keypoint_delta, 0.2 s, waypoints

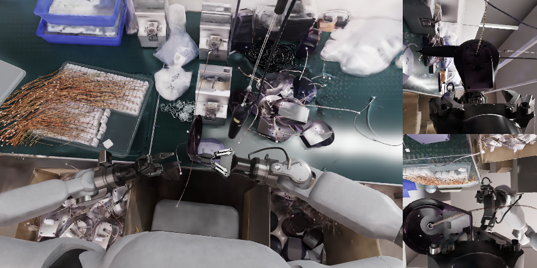R -21 692 181, -97 6 22, -23 -3 -97, 4. L -80 705 177, 95 -14 26, -16 -99 5, 87. Camera 890, 0 94 34, 100 0 0

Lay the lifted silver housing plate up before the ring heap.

R500501502499499496501499505 L501500497497494504501502500
